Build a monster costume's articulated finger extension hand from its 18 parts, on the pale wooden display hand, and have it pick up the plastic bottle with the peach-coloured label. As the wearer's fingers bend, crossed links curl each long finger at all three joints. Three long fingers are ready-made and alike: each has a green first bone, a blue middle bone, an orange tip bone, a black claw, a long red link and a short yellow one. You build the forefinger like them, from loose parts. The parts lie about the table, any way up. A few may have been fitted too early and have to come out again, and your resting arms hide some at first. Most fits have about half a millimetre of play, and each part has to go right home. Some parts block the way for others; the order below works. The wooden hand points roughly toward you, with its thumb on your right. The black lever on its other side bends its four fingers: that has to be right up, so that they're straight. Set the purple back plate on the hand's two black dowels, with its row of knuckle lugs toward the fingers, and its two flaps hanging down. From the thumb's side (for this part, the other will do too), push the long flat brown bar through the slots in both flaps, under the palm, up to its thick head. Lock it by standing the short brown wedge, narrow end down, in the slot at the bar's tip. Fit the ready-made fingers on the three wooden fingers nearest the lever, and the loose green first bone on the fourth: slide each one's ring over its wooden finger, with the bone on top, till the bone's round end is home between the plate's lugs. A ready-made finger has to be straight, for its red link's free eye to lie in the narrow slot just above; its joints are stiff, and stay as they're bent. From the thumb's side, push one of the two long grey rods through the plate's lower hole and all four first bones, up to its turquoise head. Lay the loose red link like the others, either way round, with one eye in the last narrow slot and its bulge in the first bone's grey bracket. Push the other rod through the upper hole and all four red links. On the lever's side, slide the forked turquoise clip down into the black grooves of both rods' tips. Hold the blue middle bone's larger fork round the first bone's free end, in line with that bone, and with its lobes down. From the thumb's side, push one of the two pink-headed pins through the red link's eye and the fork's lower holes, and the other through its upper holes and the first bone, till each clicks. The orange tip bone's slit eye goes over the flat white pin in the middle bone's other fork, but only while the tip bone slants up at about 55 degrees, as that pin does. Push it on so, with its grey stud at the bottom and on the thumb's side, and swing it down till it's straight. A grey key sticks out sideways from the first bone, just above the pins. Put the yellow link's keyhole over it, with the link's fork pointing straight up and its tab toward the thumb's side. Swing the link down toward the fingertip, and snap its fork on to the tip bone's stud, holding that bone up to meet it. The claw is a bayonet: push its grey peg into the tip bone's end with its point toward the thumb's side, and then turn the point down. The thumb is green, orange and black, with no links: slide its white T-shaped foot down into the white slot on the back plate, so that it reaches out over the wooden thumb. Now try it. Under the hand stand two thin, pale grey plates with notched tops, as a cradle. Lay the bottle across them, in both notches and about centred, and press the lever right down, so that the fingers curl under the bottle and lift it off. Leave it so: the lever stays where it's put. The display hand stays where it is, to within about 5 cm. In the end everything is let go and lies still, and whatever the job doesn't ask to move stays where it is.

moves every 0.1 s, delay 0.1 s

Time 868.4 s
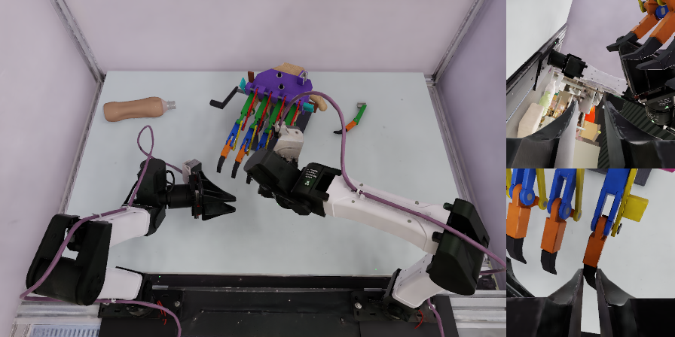C559 R501696358482568571597526500012 L481702345597520515513410541026

R495501503502499503490
R496501502502499503490
R496501502502499503490
R497501502502500503490
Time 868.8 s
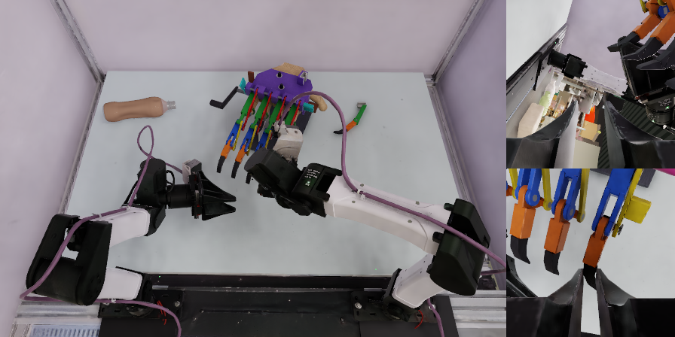C559 R500696359481567572596527501012 L481702345597520515513410541026

R498500501
R498499500
hold
hold
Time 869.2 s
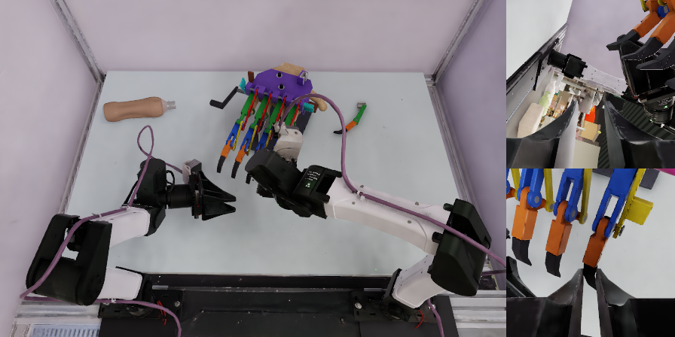C559 R500696359479566572596529501012 L481702345597520515513410541026

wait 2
R500498500501498505490
R499497499502496509490
R499497499502494513490
R497496500503492514490
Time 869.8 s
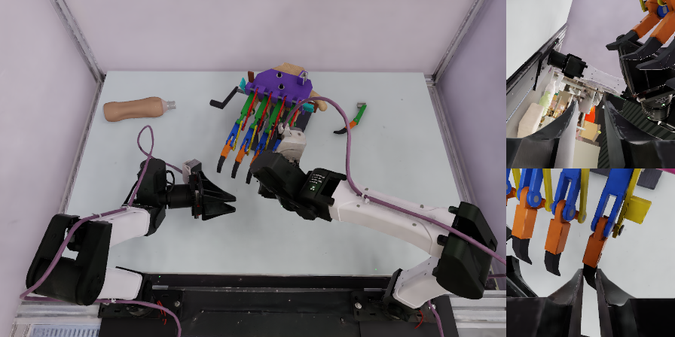C559 R500696359475564573594533503012 L481702345597520515513410541026

R494496501503491515490
R493496502504491515490
R492495502504491516490
R492494501504491516490
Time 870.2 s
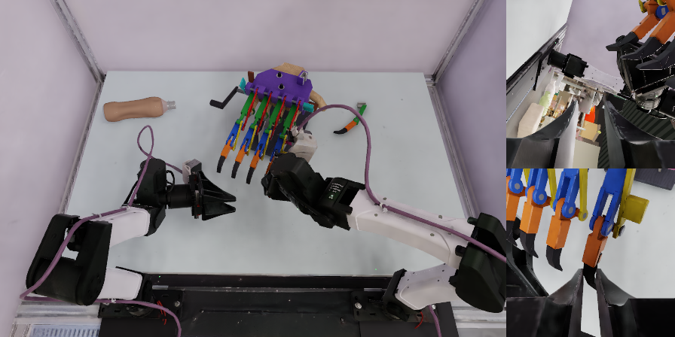C559 R501695358462557573588547510012 L481702345597520515513410541026

R492494501504491516490
R492493501504492516490
R491493501505492516490
R491493501505492516490
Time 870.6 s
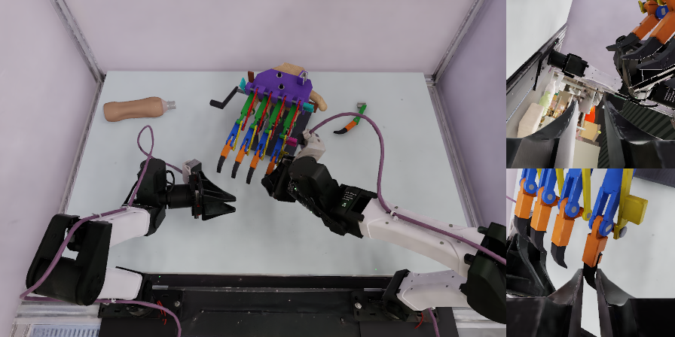C559 R501695358450548572579559516012 L481702345597520515513410541026

R491492501505492517490
R491491501505492517490
R491490500504492517490
R491490500504492517490
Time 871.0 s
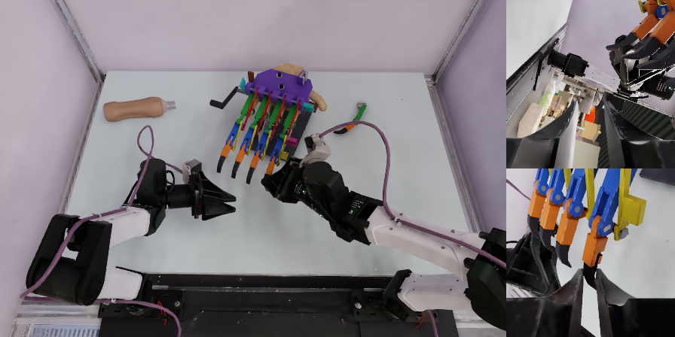C559 R501695358440537571570568523012 L481702345597520515513410541026

R491489500504493517490
R492489500504493517490
R492488499504493517490
R492488499503493517490
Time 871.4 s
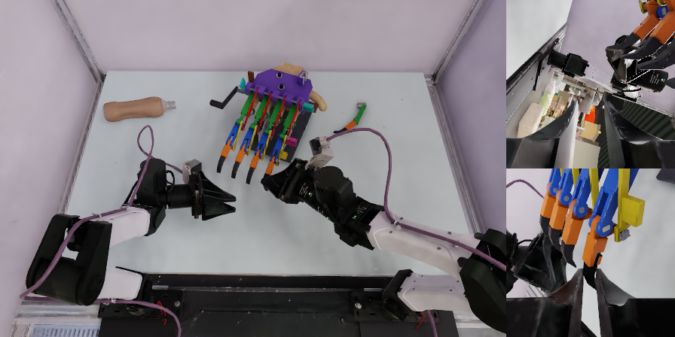C559 R501694358432526569559575529012 L481702345597520515513410541026

R492489500502495513490
R492492500501496509490
R492495501501497505490
R493498501500497504490
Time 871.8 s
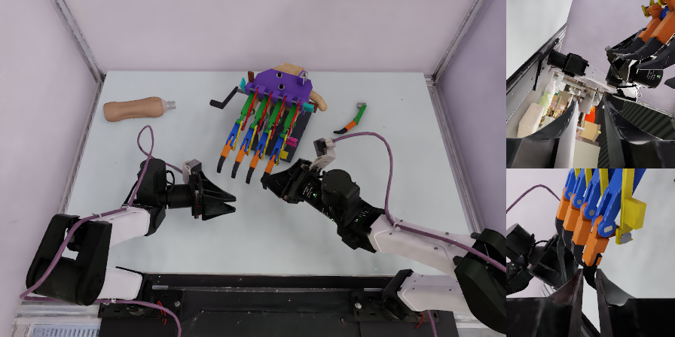C559 R500692358428518567550580532012 L481702345597520515513410541026

R494498501500498503490
R494499501500498503490
R495499500
R496500500
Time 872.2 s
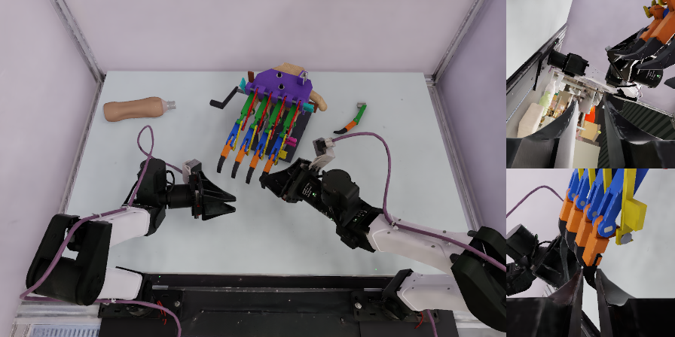C559 R499692358427516567548581533012 L481702345597520515513410541026

R498500499
hold
hold
hold
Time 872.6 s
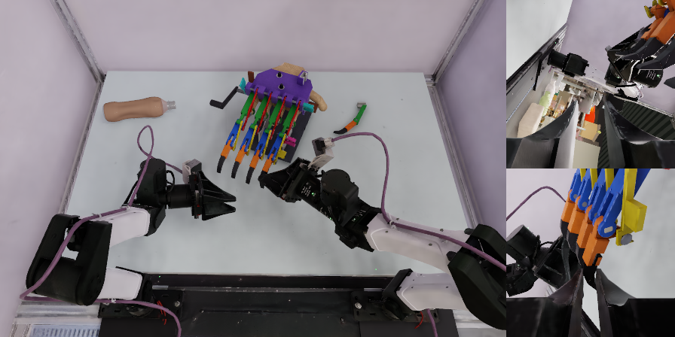C559 R499691358427515567547582533012 L481702345597520515513410541026

R500500500500499502490
R500499500501498504490
R500499499501498506490
R499498499501498508490
R499498499501498508490
R499497499501498508490
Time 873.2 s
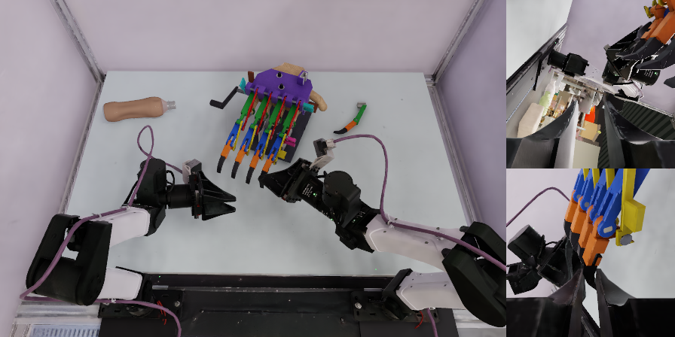C559 R499691358425511565542584535012 L481702345597520515513410541026

R500497499502498508490
R500496499502498508490
R500497499502498508490
R499496499501498508490
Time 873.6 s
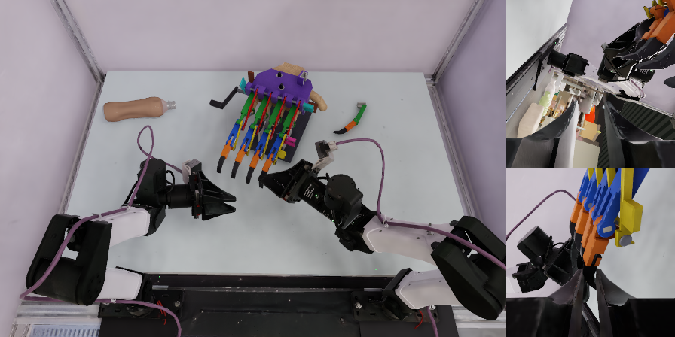C559 R499691358423504564535586537012 L481702345597520515513410541026

R500496499501498508490
R500496499501498508490
R500496499501498508490
R500496499501498508490
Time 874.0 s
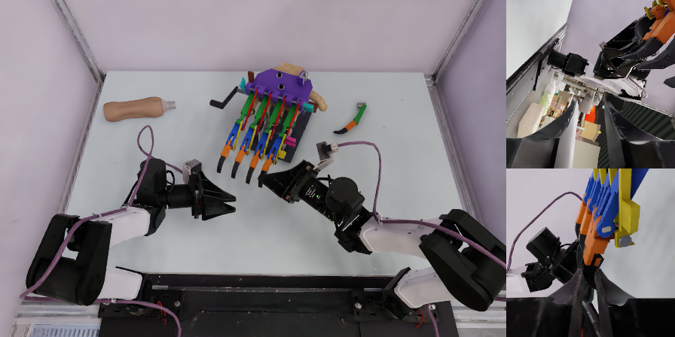C559 R499691358422498563528588538012 L481702345597520515513410541026

R500496499502499508490
R500496499502499508490
R500496499502499508490
R501495498501499508490
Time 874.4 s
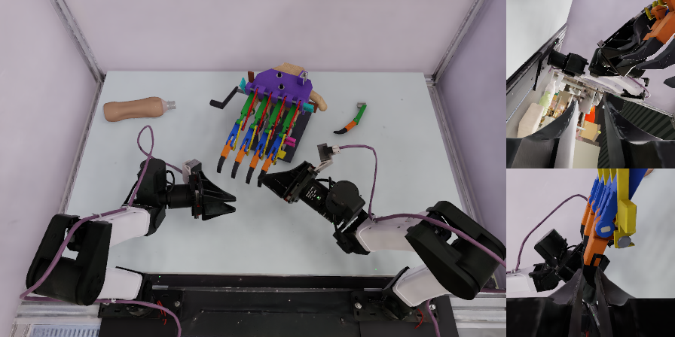C559 R498690358422491562521589539012 L481702345597520515513410541026

R501495498501499508490
R501495498501499508490
R500496499501499508490
R500496498501498507490
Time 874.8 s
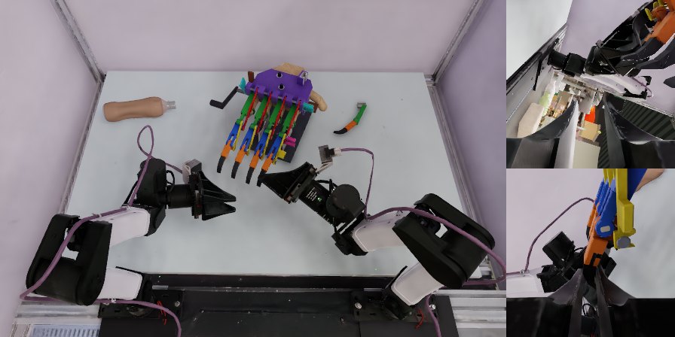C559 R498690358422485561514590540012 L481702345597520515513410541026

R501497498501499505490
R501497498501499504490
R501498498
R500498499
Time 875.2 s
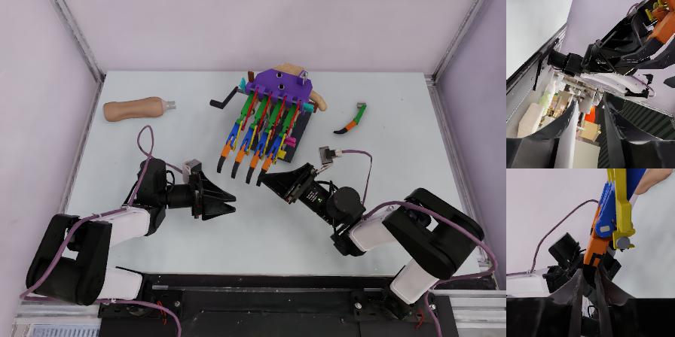C559 R499689358422481560510591541012 L481702345597520515513410541026

R501498499
R500498499
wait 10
R500499499501500500519
R500500500501500500519
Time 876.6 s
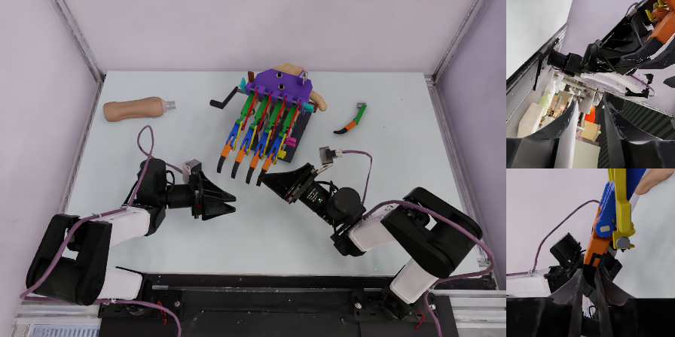C559 R499689358423480560509591541012 L481702345597520515513410541026

R500503501501501495521
R500509502501503490506
R500514503501504485507
R501518505501506481500
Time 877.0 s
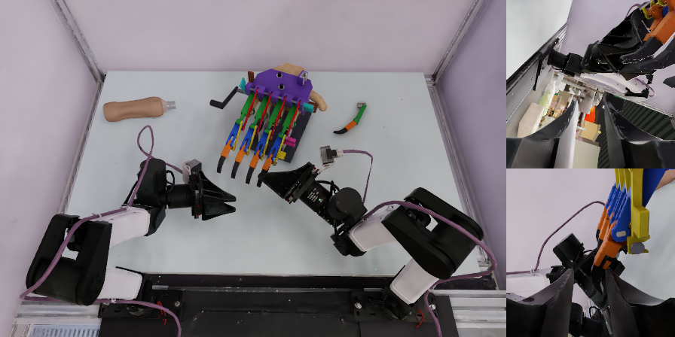C559 R499687357423478559509589544034 L481702345597520515513410541026

R500525506500507477507
R499530507498507475505
R499533508498508474506
R499532509498508475500
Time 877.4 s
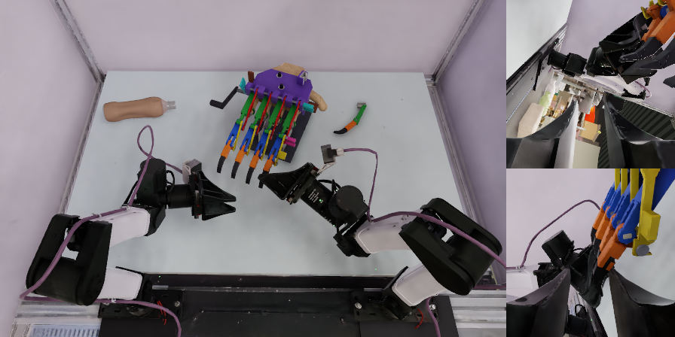C559 R499688357422485561522585548041 L481702345597520515513410541026

R499527509498507479500
R499525508498507479500
R500523508499507478500
R500519507499506481500
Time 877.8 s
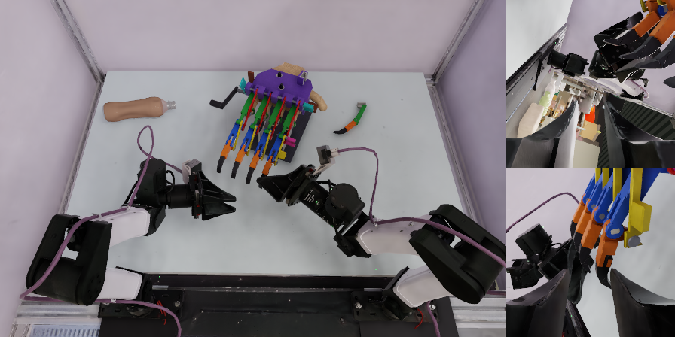C559 R499693358424496565536580548043 L481702345597520515513410541026

R501516506498505485500
R501516505497505489500
R501514504496504491500
R500511503497503492500
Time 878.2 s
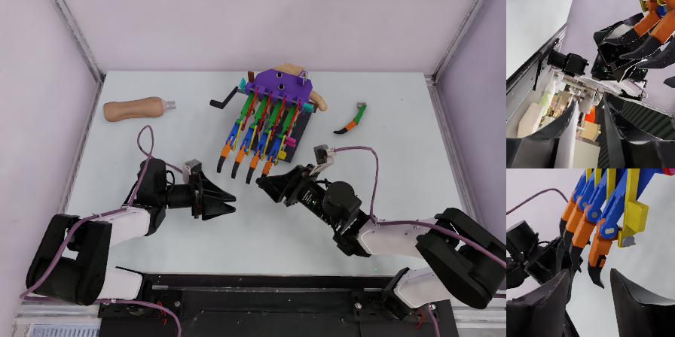C559 R499695359426501567544576548043 L481702345597520515513410541026

R500510503497502493500
R500509503497502494500
R500509501497501495500
R501510500496501495500
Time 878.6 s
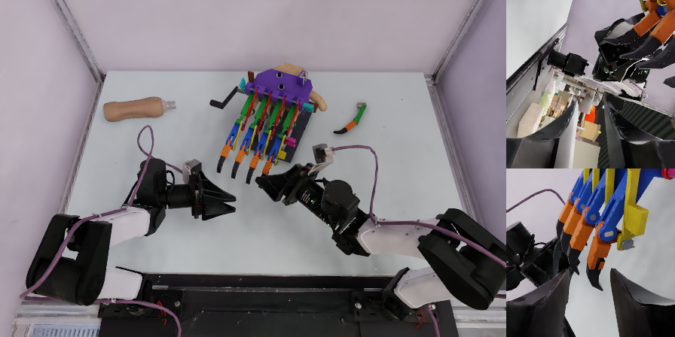C559 R499695360427503568547575547043 L481702345597520515513410541026

R501510499497500496500
R501507499498500498500
R500504500
hold
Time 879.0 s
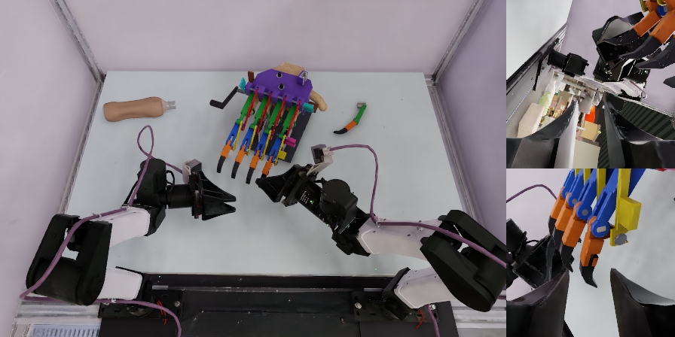C559 R499697360428507569550574545043 L481702345597520515513410541026

hold
R509501491 L499497494508501502500
R518500481 L498495487515503504500
R530497477 L501496482528505507500
R537496476 L504501479536507510500
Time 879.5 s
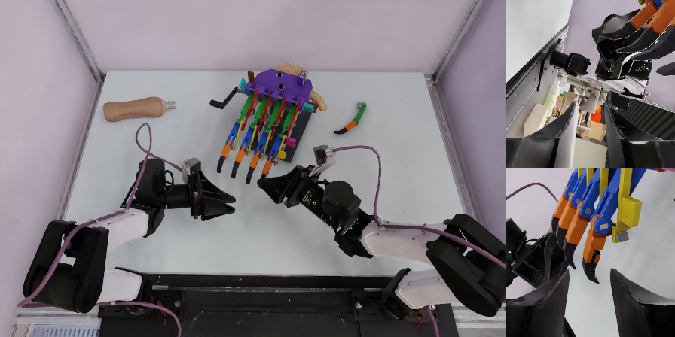C559 R502695357427505569549574546043 L481700343597520516514406532026

R536501495496503496500 L506508480541509512500
R535510512493506491500 L505514481542509513500
R534530534487513484500 L503515484544509514500
R532540547484518480500 L502514486546509513500
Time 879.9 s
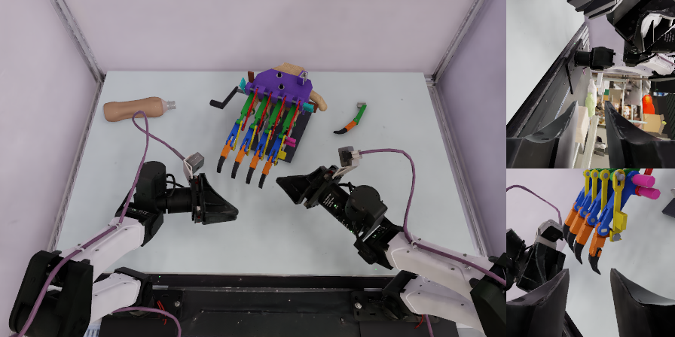C559 R513689357432504573551574544043 L483699336597522515523403492026

R537540555483522478493 L501513487547509513500
R545544559482526476493 L500512489547510513500
R556546557482528474490 L499513491547510513500
R562545555481529473495 L497513492547510513500
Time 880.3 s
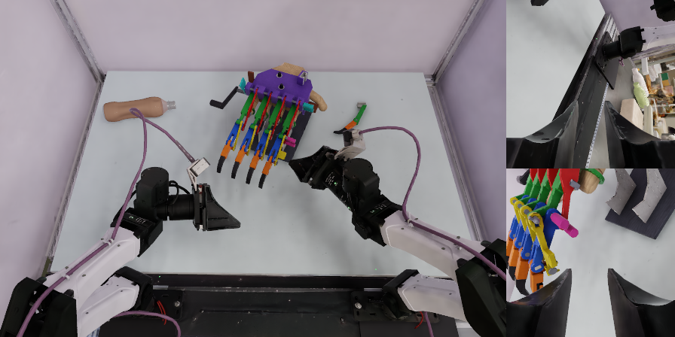C559 R523698374451527583572567520037 L484700331596523515528420446026

R566542552481528473500 L497512495547510513500
R569539551480528473500 L497511496547510513500
R568536552480526473500 L499511498547511513500
R567533552479524474500 L499510500547511513500
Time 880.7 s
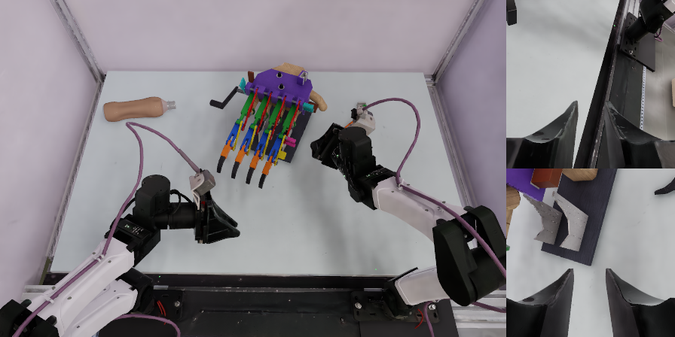C559 R540707392484548586587549489033 L484701328596525515525456414026

R562532555480521476500 L501509504547511513500
R558531555480519479500 L503507506548511512500
R553533554481516481500 L508506509548511512500
R549535551482514483500 L512504512549511511500
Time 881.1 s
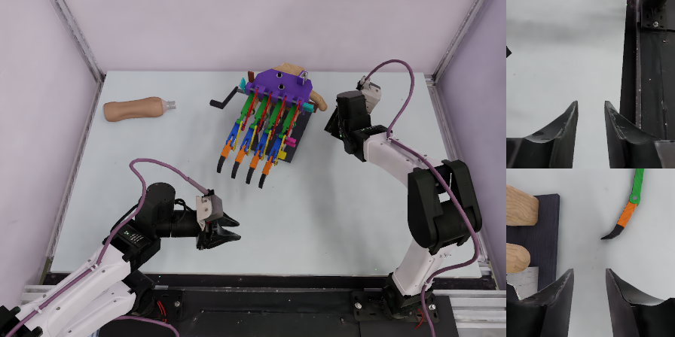C559 R555713414511562578590528465033 L485702327595527514514501401026

R545536540483511486500 L523506516549511510500
R542535530484510488500 L533507522550511509500
R538532518486509490500 L547509522551510506500
R534528513488508491500 L555511522550509504500
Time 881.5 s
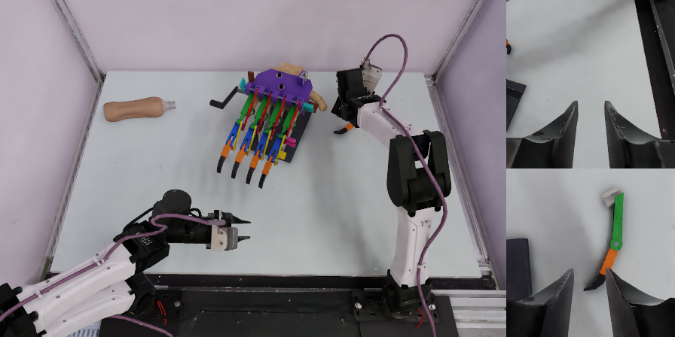C559 R565720431526568569588513454033 L493705327595531511496543410026

R525522503491506493500 L552497525543506499500
R519517497493504495500 L545481529534502495500
R514513493494503496500 L535464533524499492500
R512510494496503497500 L532455533517498491500
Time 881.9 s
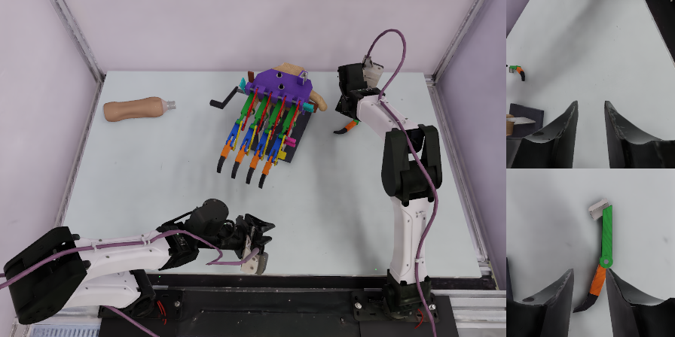C559 R570724434531571564587506451033 L506714331593536510482568429026

R512509495496503498500 L522463523511499492500
R512509496497503498500 L512479514507499495500
R511508496497503498500 L505491507504499498500
R508507498498502498500 L503494506503499498500
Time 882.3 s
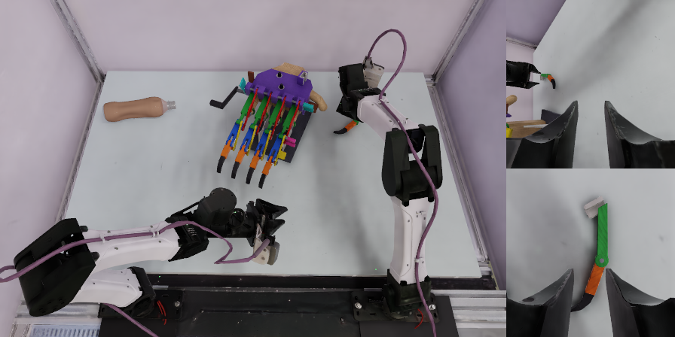C559 R571725433532571562586504450033 L512705336595529513486576437026

R504506498 L503494506502499498500
R500502499 L503494506
L503494506
L503494506
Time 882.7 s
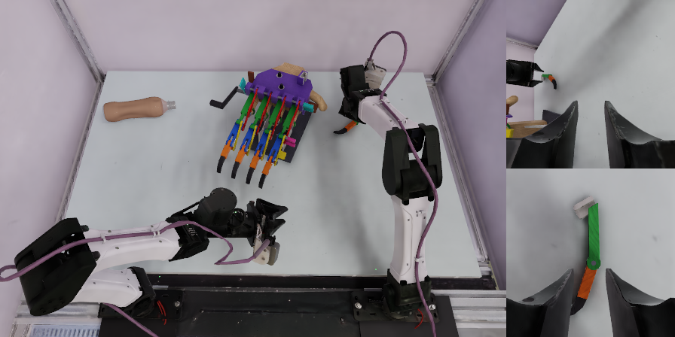C559 R573727432535572560586502448033 L512705336595529513486576437026

L502494505
L501495504
L500498502
hold
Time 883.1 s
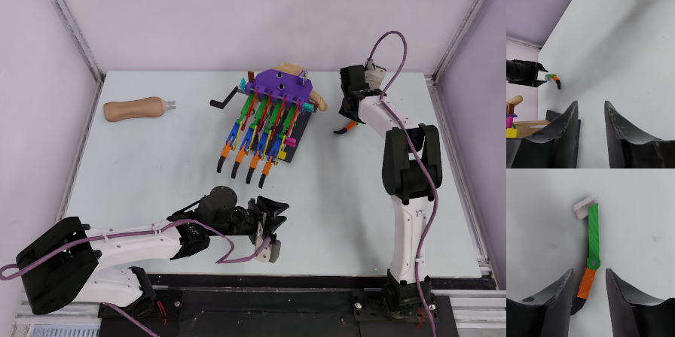C559 R573727432535572560586502448033 L513704337595527515488577438026

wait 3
R505506506
R509512512500500501500
R509513512
R510515516
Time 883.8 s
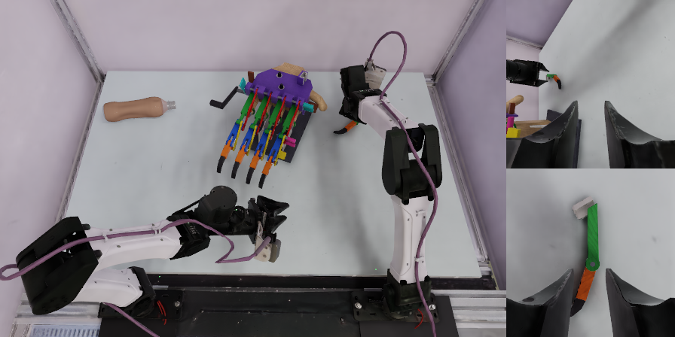C559 R574728433535572560586501448033 L513704338595527515488578438026

R508512516
R505508519502499502500
R501504517502499503500
R500505515502498503500
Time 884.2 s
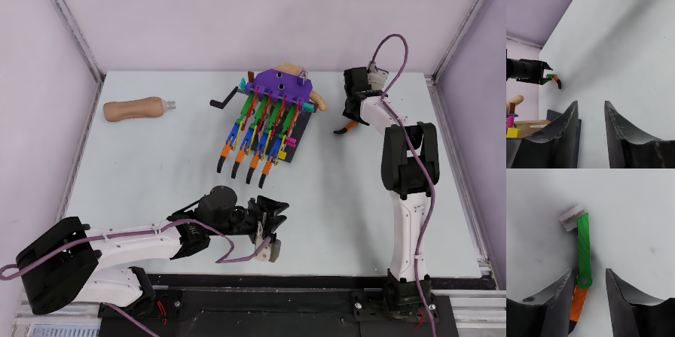C559 R578733435537573558585499447033 L513704338595527515488578438026

R500506512502498503500
R500508511501498503500
R500507511501499503500
R499507512502499503500
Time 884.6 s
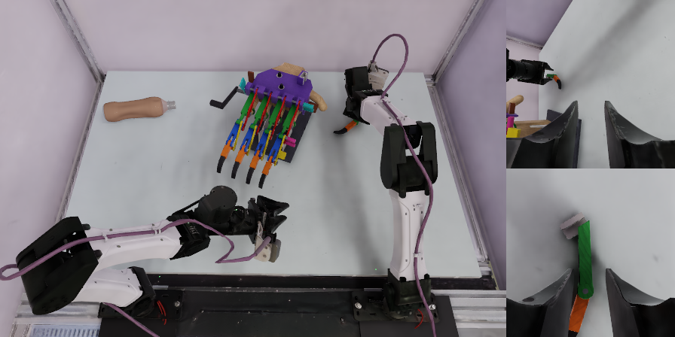C559 R579734437537573558585499447033 L513704338595527515488578438026

R499507510502498503500
R498506508502498503500
R498504508502498503500
R498504507502499503500
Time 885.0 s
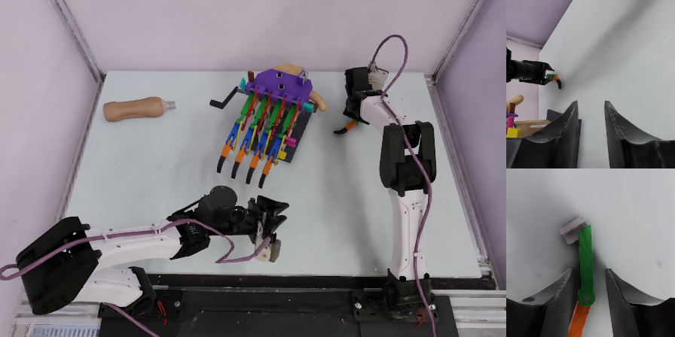C559 R579736438536573558585500447033 L513704338595527515488578438026

R498504506501499503500
R498504506501499503500
R498504506501499503500
R498503506
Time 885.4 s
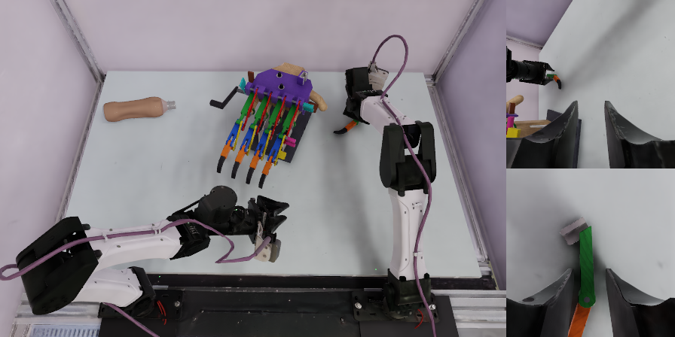C559 R579736438536573558585500447033 L513704338595527515488578438026

R498501505
R498501503
hold
hold
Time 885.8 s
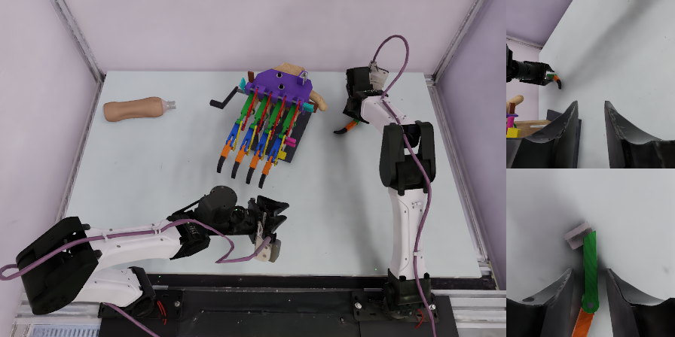C559 R579736440534573559585502448033 L513704338595527515488578438026

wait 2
R500502499
R500503499
R500503499
R500503499
R500503499
R500503499
R500503499
R500503498
R500503498
R500503498
R500503498
R500503498
R500503498
R500503498
R500503498
R500503498
R500503498
R500503498
R500503498
R500503498
R500503498
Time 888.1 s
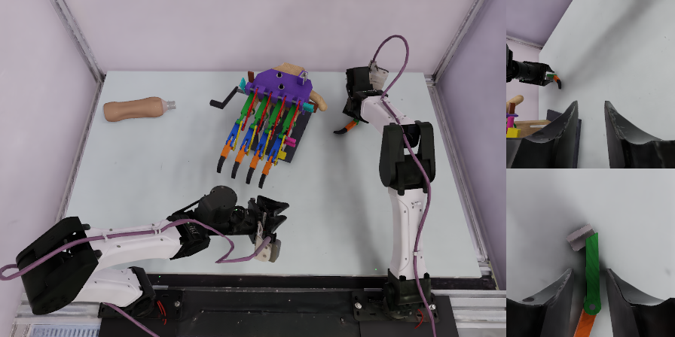C559 R579736440534573560585503448033 L513704338595527515488578438026

R500503497
R500503497499500499467
R500503497499500499467
R500503497499499500480
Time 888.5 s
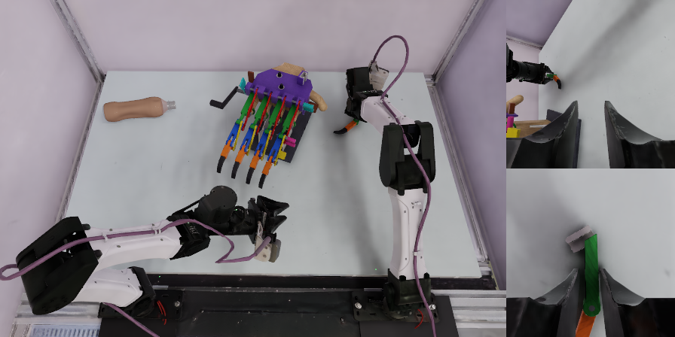C559 R579736441535572560585503448017 L513704338595527515488578438026

R500503497498499500487
R500503496498499500487
R499503496497499500487
R499503496
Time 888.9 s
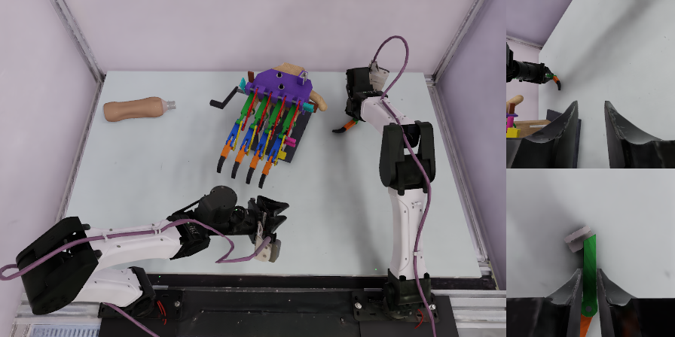C559 R579736441535571561585503447014 L513704338595527515488578438026

R499503496
R499503496
R499503496
R499503496
R499503496
R500503496
R500503496
R500492496
R499480495
R499472495
R499464496
R499464499
R499465502
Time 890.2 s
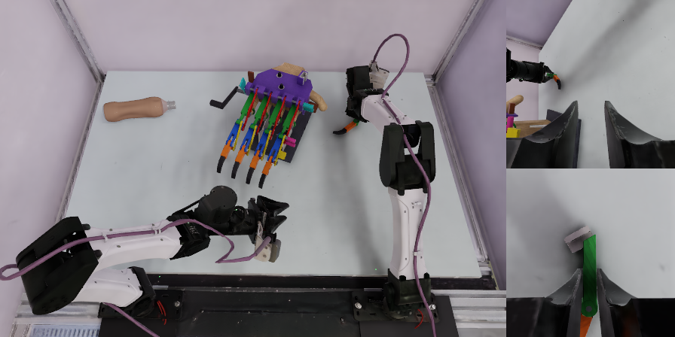C559 R579736439535575557585500447014 L513704338595527515488578438026

R499466506505499501490
R499466508506499501490
R499466508506499501490
R498466508506499501490
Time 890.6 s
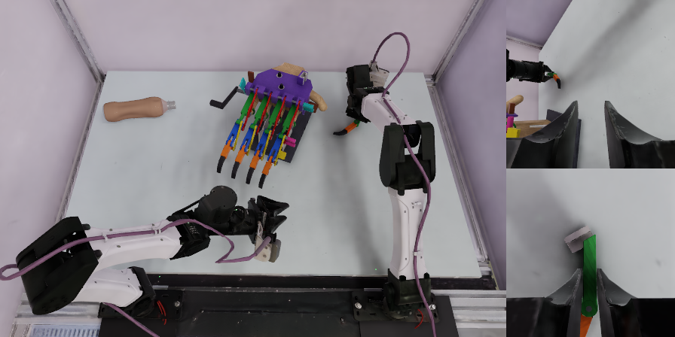C559 R579736438535576555585499448014 L513704338595527515488578438026

R498467508506499500490
R499467510507500500490
R500470510508500500490
R501477509507500500490
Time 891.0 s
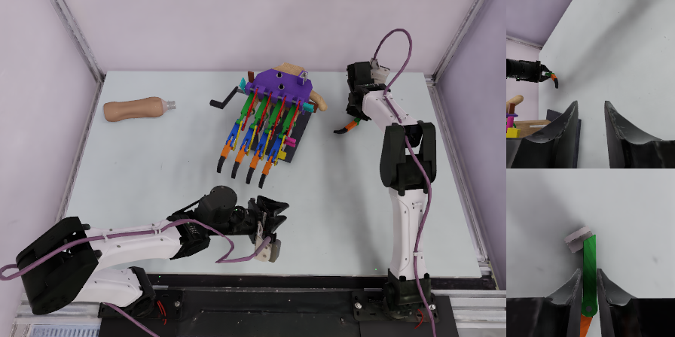C559 R579732438534576556585500448014 L513704338595527515488578438026

R501489505504500499490
R500501504
R501508503
R502508502
